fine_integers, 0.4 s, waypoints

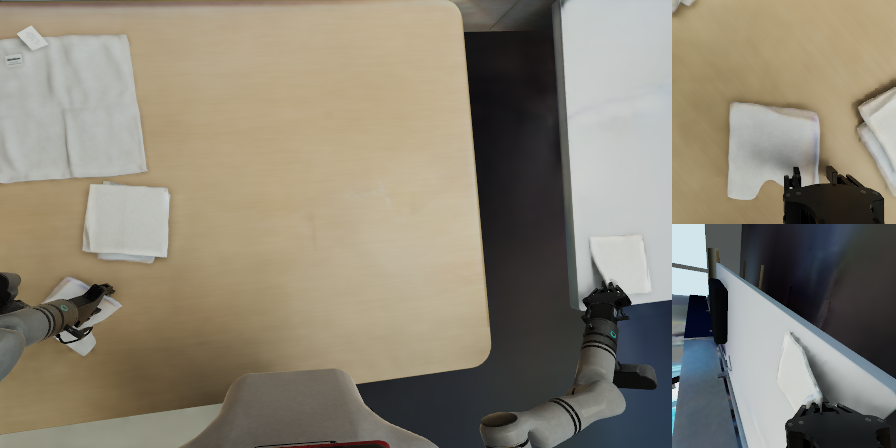R 174 -737 81, 56 -63 -53, -29 45 -84, 9. L 152 406 18, -1 0 -100, 83 -56 -1, 43. Camera 305 8 855, 2 -13 -99, 0 -99 13
17440,-73665,8130,-7725,23376,-12476,922,15165,40617,1823,-27749,-14662,100,4350

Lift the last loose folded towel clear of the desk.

17444,-73751,8259,-7712,23331,-12526,2896,15223,40647,1553,-27781,-14669,-20,0
